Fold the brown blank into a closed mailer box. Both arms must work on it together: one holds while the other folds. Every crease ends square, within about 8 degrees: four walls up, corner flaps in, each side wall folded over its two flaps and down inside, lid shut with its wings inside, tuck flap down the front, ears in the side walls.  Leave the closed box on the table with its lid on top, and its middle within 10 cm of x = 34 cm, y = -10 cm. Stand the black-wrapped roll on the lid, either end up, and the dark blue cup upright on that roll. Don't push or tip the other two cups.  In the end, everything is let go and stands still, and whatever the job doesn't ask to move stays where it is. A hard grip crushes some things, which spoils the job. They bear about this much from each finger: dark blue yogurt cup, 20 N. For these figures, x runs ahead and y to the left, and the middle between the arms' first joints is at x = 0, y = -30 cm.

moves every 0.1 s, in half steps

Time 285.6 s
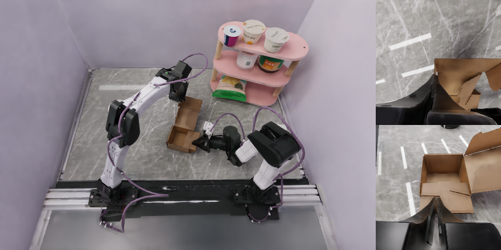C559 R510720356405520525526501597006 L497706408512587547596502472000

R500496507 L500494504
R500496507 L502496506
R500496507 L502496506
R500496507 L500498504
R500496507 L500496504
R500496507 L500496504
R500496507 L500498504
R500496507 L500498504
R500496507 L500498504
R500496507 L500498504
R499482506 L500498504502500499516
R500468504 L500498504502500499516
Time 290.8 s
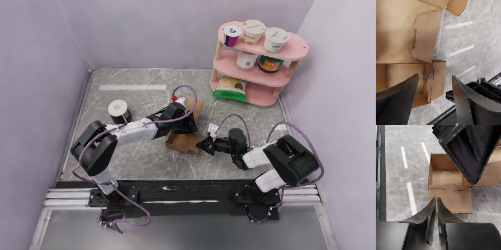C559 R514716350406521526527501596006 L510712373550570550586455478061

L503504493
L502502496
hold
hold
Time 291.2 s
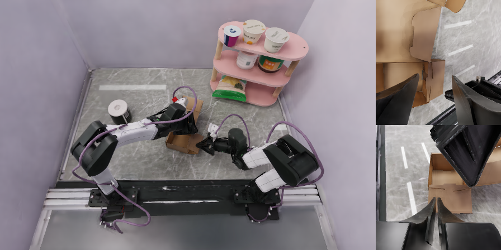C559 R514716350406521526527501596006 L511712372551570550586454477061

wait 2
R498480501508500505500 L477494501505502516493
R498460501513500509500 L456486502512504530493
R497442502520500513500 L435480502518506543487
R498428504524500515500 L423474506523506551492
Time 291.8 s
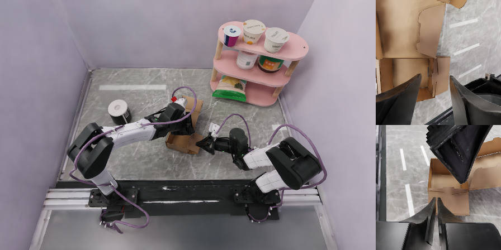C559 R514712351405517527527497596006 L506711371546573551589462474050

R506442510514510507505 L415488519524506556489
R514458517502522499505 L410506529523504559494
R522476524489532490510 L407522536522502560491
R528490532480542484507 L402528539520500561495
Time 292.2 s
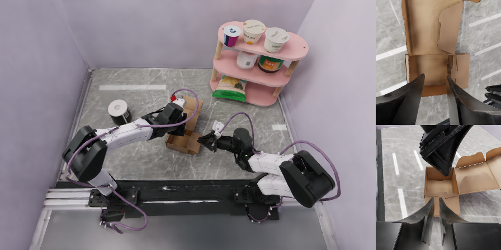C559 R516705352407514535534493594014 L497711372532575557593485467040

R528500537473546480511 L422522531516498547500
R531504537470548479506 L441518523509496537500
R535508537469550477510 L458518513505496526500
R539508535469552477506 L467516507500496519500
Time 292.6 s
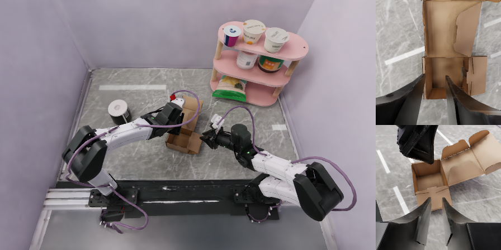C559 R519704357418528550552499585025 L492712375524575562594498467038

R538504533470552479511 L470516505499496517500
R538498533471552481507 L473518503498496515500
R531496526480540487505 L476516503497496514500
R528494522482536487506 L483514504496498509500
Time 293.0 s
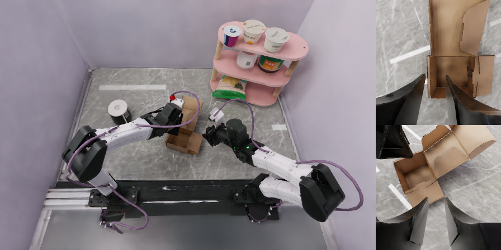C559 R523704361433542561568502573034 L489713375520575563594503467038

R526496519482534487506 L489512502497498507500
R522492519484532489505 L497508502
R512486516491524494500
R512486516492524495506 L507496503
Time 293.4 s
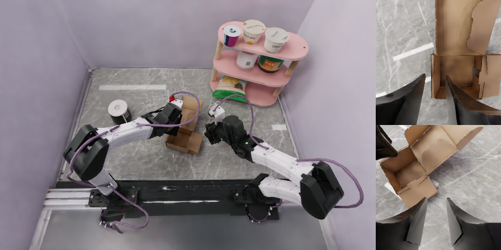C559 R527705362444551566577503564040 L488715375517577562595505468038

R511488514491522494506 L507494503
R512482519491524494505 L507494503
R511478521491526494500 L507494503
R507480515495522496500 L507494503
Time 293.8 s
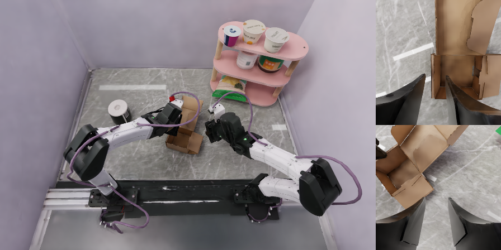C559 R528705364453557567583502556045 L488715375516577562595505468038

R504484510497516499500 L507494503
R500484504501510502500 L507494503
R499482506502506503500 L507494503
R497480507504506502500 L504494502
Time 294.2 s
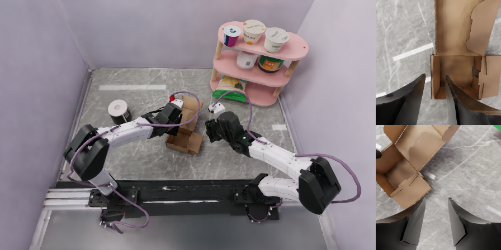C559 R529705364456559568585502553045 L488714376517577562595505468038

R494480506505504504500 L503496501
R494480506505504504500
R494482506
R496486505
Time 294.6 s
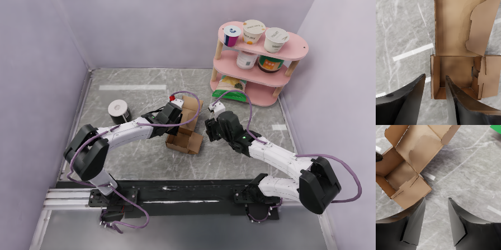C559 R529704365457558569586502552045 L488714376517577562595505468038

R498490504
R498494501
hold
hold
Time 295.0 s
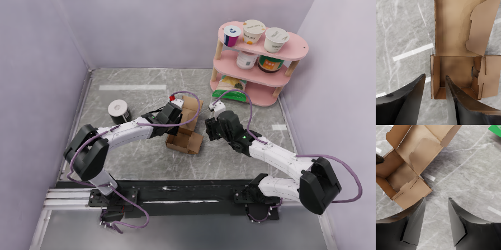C559 R529703365457557570586502551045 L488714376517577562595505468038

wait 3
L499520503
L499542503
L499558503
L495574496
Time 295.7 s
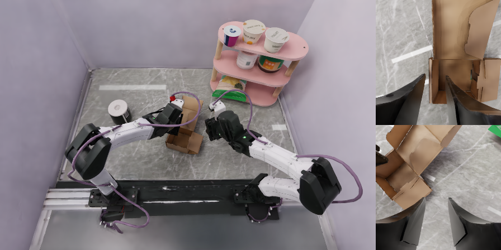C559 R529703365457557570586502551045 L489717377518576563595504468038

L491564494
L494552494
L496544498
L494546494
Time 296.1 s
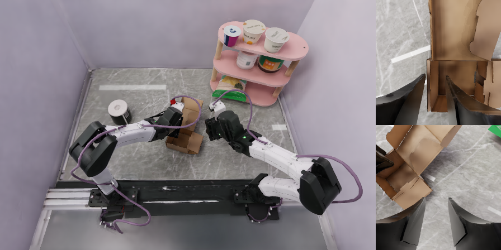C559 R529703365457557570586502551045 L489722377518575563595504468038

L490550492497500502488
L490546492497500502488
L490542492498500501491
L490538492
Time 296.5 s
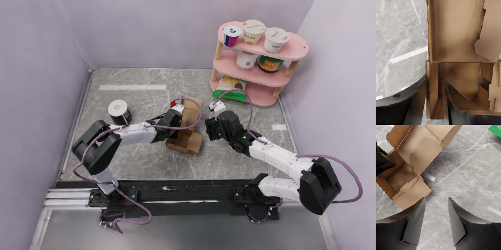C559 R529703365457557570586502551045 L489725377518575563595504468026

L487538491497500502485
L487538491497500502485
L487534491497500502489
L486532490
